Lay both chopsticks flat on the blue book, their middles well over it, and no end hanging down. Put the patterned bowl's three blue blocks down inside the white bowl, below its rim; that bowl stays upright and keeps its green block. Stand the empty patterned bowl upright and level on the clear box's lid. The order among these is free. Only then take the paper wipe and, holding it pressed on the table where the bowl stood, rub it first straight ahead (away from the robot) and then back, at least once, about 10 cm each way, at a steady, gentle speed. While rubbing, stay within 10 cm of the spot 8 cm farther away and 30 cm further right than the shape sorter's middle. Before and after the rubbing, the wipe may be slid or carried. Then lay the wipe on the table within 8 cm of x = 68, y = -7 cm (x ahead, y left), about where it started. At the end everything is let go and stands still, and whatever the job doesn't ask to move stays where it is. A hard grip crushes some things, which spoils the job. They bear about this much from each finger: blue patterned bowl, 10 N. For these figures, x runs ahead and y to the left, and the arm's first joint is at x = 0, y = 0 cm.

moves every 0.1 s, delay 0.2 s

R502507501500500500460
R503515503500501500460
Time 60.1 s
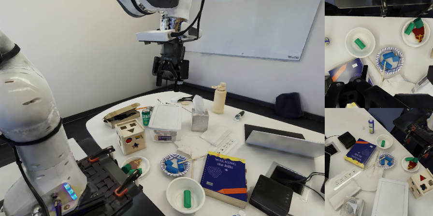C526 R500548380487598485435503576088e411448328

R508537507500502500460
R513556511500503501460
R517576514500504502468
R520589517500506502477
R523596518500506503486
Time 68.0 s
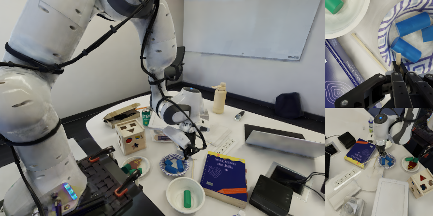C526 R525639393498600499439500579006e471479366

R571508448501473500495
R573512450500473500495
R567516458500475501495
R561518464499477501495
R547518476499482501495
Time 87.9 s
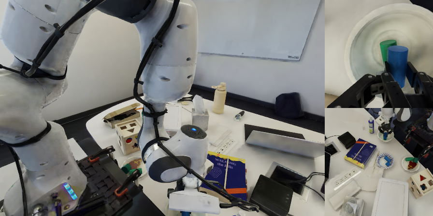C526 R515648338499600499401499510029e481480332

R503500526
R503500526
R503500526
R502500526
R502501526
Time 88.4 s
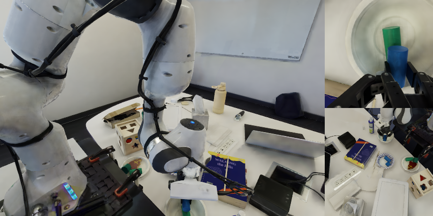C526 R517647346500600499400500509029e481480338

R501501527
R501501527
R501501527500503501490
R501501525500503501490
R500501523
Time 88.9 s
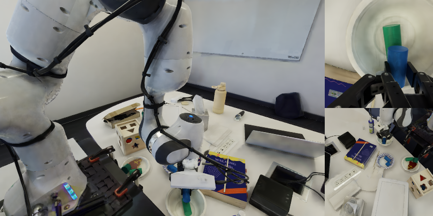C526 R518647355501600500400501509029e481480343

R499501516
R498501510
R498501506
R498501504
R498501504
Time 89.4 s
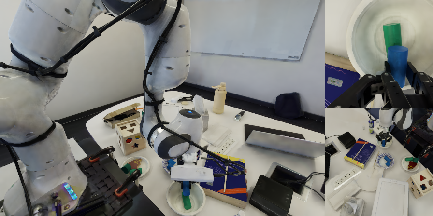C526 R519647361501600500400501510029e480480347

R499501503
R499501502
hold
hold
hold
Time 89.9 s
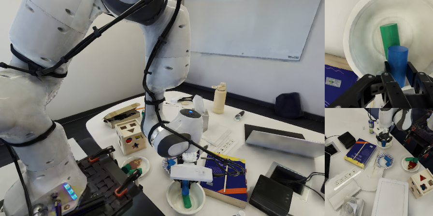C526 R518647362500600500401500512029e480481347

hold
R498500495500497500490
R495500491500494500490
R489501484500489500490
R484501476500485500490
R480501471500483500490
R479501469501482499490
R483504477502486498490
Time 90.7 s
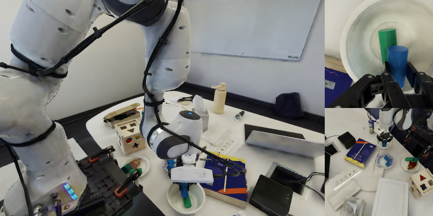C526 R516648359499600498400499503029e481481346

R487507486502490498490
R492510493502494498490
R495511498502496498490
R497508499502497498490
R500504499501497498490
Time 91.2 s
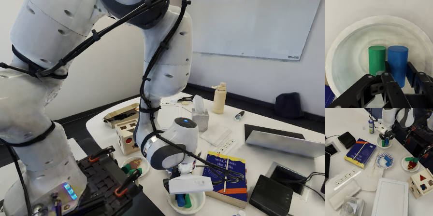C526 R511651352498600498400498491028e482482344

R502501498501497498490
R503499498501497498490
R503499498501498498490
R502499498501498498490
R501499498501498498514
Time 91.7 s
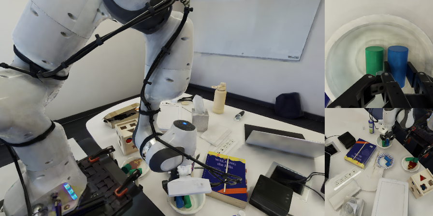C526 R511653352498600499401498490028e483484344

R500500499501499498506
R499500500501500499506
R497500500
R497500501
R497499500
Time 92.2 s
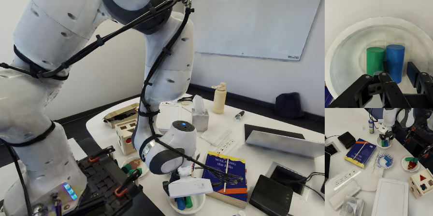C526 R512652352500600500401500488034e484485344

R498499500
R498499500
R499498500
hold
hold
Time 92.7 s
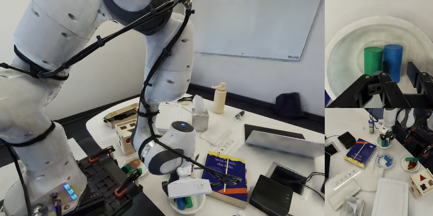C526 R511653352500600500401500488034e484485344

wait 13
R500494500
R500487500
R500470501
R499454501
R498453509498496503507
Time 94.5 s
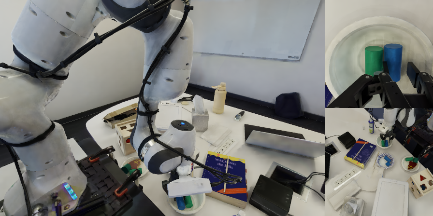C526 R511651352501600500401501488034e482482343

R498456517496492505507
R497472538494483509506
R498488556493475512500
R501502573492468515500
R506511583491463517500
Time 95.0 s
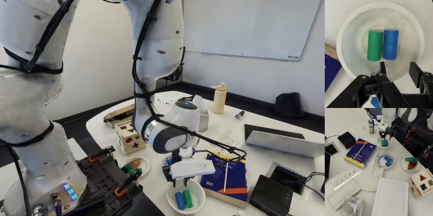C526 R511637359496600497402495480041e474472341

R509517586491462518500
R510522586492463518500
R508532571494470516500
R506540555495477514500
R503544532497485511500
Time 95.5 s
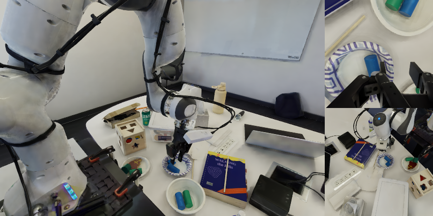C526 R510635387482596480422474443042e475475352

R501544516499491508500
R501534507500495505500
R502524504500496504500
R503516504500497503500
R504511505500497502500
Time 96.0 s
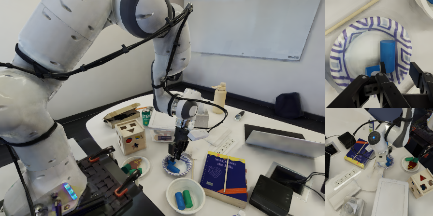C526 R510645396477594474434465433042e481487359

R503510505500498502500
R502510504500498502500
R501510504
R500508503
R499505503
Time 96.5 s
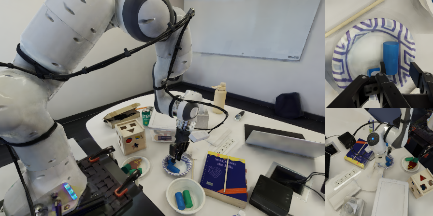C526 R511646396477594474435465432042e482489360

R499502502
hold
R499497500
R499497500
R499497499
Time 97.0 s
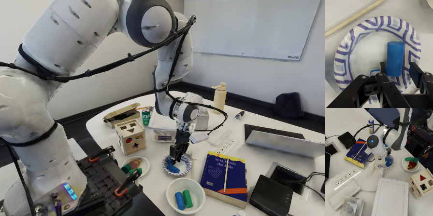C526 R511649397476593473437464432042e483491361

R499497499
R499497499
R499497499
R500497499
R500497499
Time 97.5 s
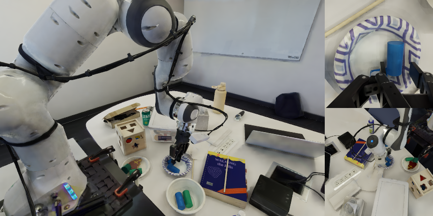C526 R511649397476593474436464432042e483491361

R497504497
R495512495500499500500
R492520493
R490528493
R491531495
R493532496
R496525498
R499518501
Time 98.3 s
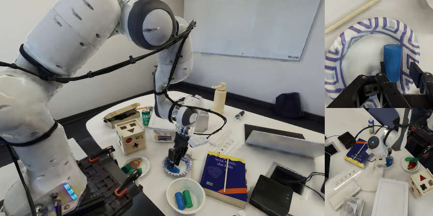C526 R509653394474593472437462432042e484493362

R501513503
R502510504501498498500
R503509504501498498500
R502509503
R502508502501500499460
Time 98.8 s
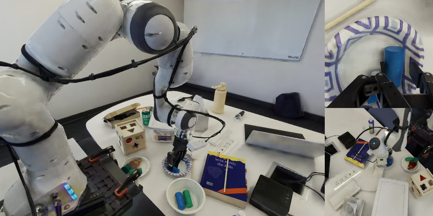C526 R508656394475593473437463432042e485496362

R502505501500501499460
R501503501500502499461
R501500501500501499471
R501500501500501500472
R501500501500500500472
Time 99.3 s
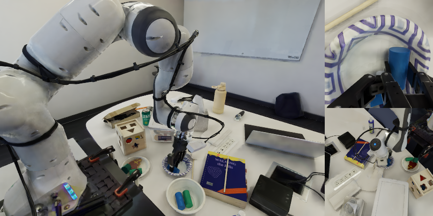C526 R508658394476593473437464431029e486497362

hold
hold
hold
hold
hold
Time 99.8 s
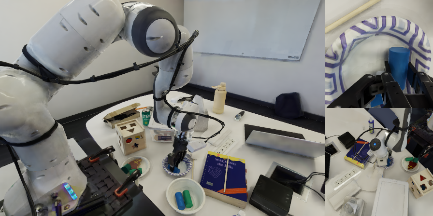C526 R508658394476593473437464431029e485497362

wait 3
R500494501
R502488503
R506469508501501499490
R510451512
R509427510508508492490
R506409506514514485490
R498407492517519481490
R488411478517521480490
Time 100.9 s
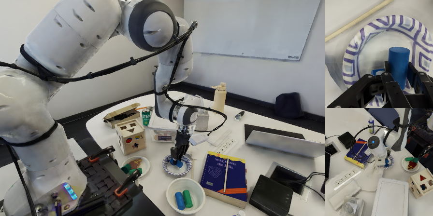C526 R514649401481596479433471431029e483491360

R479433455512525485490
R475453439507528490490
R475474421503533495490
R478486410501536497490
R480500407501534498490
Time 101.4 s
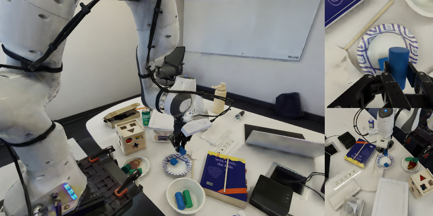C526 R515627394498600499413498450029e470470349

R481509408501530498490
R482519422501521499490
R483527435500513499490
R486526457500507500490
R489523472
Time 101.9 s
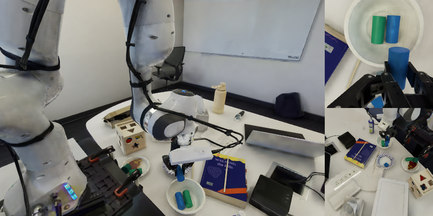C526 R511631361500600499401500484029e468467341

R493513487
R497504494
R500499497
R501496498
R501496497
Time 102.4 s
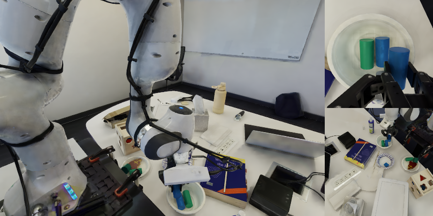C526 R508639352498600499401498490029e474472339

R500496497
R500496497
R499496498
R498496498
R498496499
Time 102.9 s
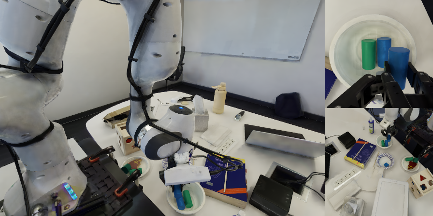C526 R509639352499600499401499489029e474472340

R497496499
R497496500
R497497500
R498497500
hold
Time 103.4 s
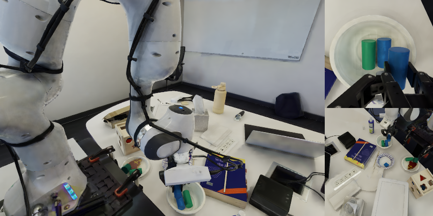C526 R508638352500600499401499488029e473471340

hold
hold
hold
hold
hold
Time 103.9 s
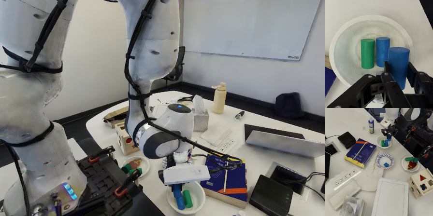C526 R508638352500600499401500488029e473471340

R500509500
R500516500
R500527500501501500490
R500537501501502500490
R501540502
R504539502
R506530503
R507522503
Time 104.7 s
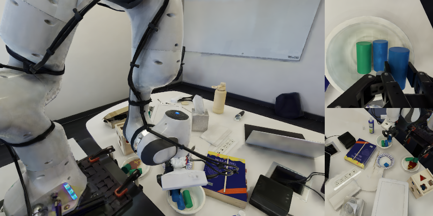C526 R506643351500600500401500488029e477475342

R508515502
R507511502500503500490
R506510502500503500490
R505510502500503500490
R504509502500503500514
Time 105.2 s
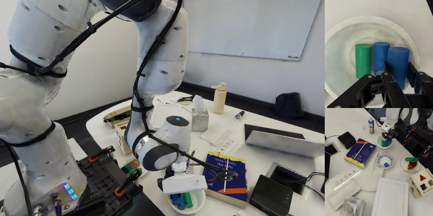C526 R507647351500600500401500488029e480480343

R502507502500502500506
R501505502500501500506
R500502502
hold
hold
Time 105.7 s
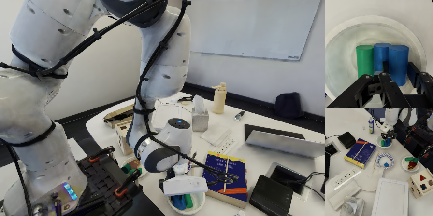C526 R508650352500600500400500490034e482482344

R500498499
R500498499
R500498499
R500498499
R500498499
R500498499
R500498499
R500498499
R500498499
R500498500
R500498500
R499498500
R499498500
R499498500
R498499500
R498499500
R497500499
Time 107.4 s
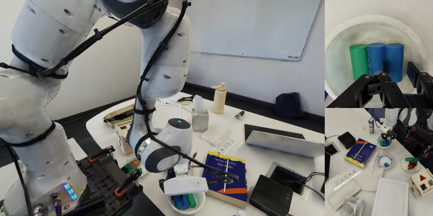C526 R509650352500600500400500490034e482482344

R497500499
R498499499
R499499500
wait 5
R500494500
R500487500
R499471501
R499457502500499500500
R498458516501494499510
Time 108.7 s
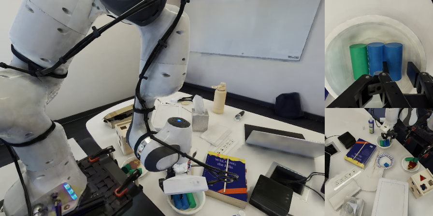C526 R508648352500600500400500491034e480480344

R498464528501489498510
R496481550502481496508
R495495567502475495500
R496506583503470493500
R499511591504467492500
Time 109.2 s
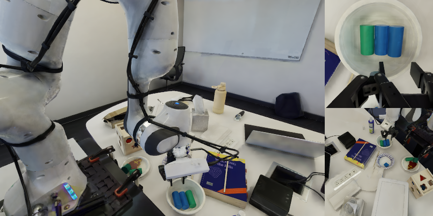C526 R509637360503600502402504480044e472471344

R503516591504466491500
R507520589504467490500
R510529574503472492500
R512536561502477493500
R513540540502485495500
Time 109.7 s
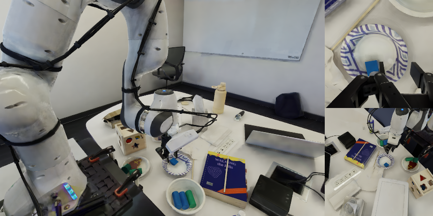C526 R506636393511599509418514444044e469474362

R514540523501490497500
R512533511501494498500
R511524506501496498500
R509516505501497498500
R507512506
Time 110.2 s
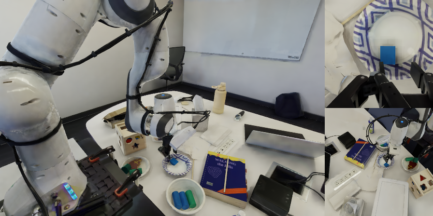C526 R507645405513599512428517433044e471482373

R505510507
R504510507
R503510505
R502508503
R501505502
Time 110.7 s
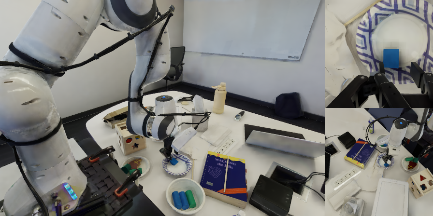C526 R509646405514598512430518431044e472485374

R501502501
hold
R500497500
R499497500
R499497500
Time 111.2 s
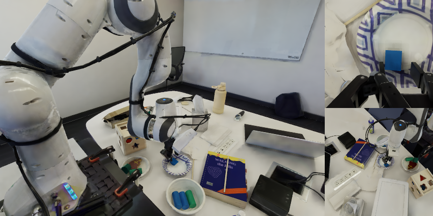C526 R510649406514598513431519431044e473487376

R499497499
R499497499
R499497499
R499497499
R499497499
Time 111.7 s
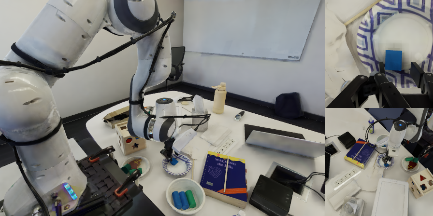C526 R510649406514598513430519431044e473487376

R500505501500499500500
R501512502500497500500
R502521504500497500500
R504529505500496500500
R505533506500497500500
R505534506501497500500
R504527506
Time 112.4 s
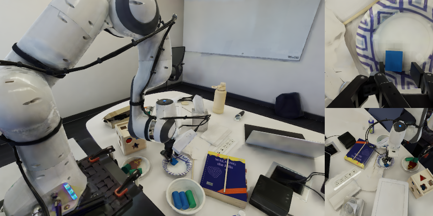C526 R510651407514598513431519430044e473489377

R504520505
R503514504
R503510503
R502509503
R501508502
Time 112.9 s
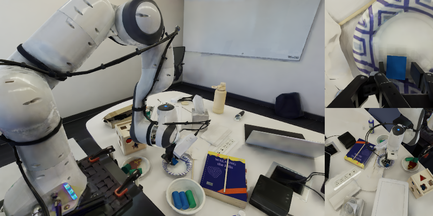C526 R510657407513598513431519430044e476495379

R501508502500498500460
R500507501500498500460
R500504501500499500460
R500501501500500500468
R500501501500500500470
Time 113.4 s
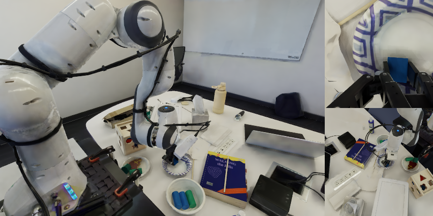C526 R511658408513598513432519429031e476497379

R500501501500500500470
R500501501500500500470
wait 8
R497499498
R494498495
R488498495
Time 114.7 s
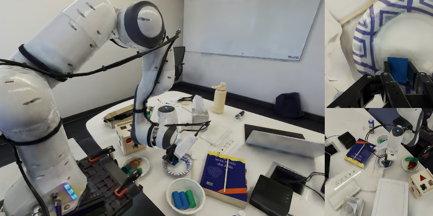C526 R511658408514598514433519429030e476497379

R482497494
R476497498
R472497501
R470497503
R470497504
R470497503
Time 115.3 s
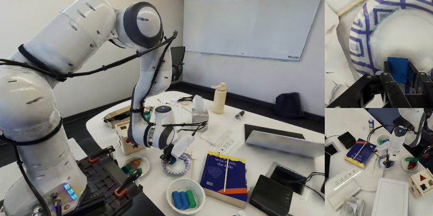C526 R507658410514598515433521429030e474497382

R470497503
R472496501498502501490
R473496500498502501490
R478496497498503502490
R483496494498503502490
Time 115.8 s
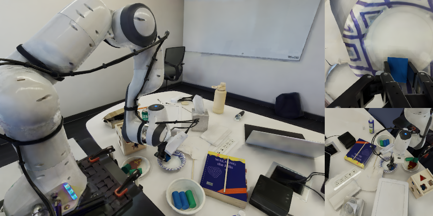C526 R500658415514598515434521427030e469497388

R488496492498503501490
R489496491498502501490
R490496491498502501490
R490496491499502501490
R490496491
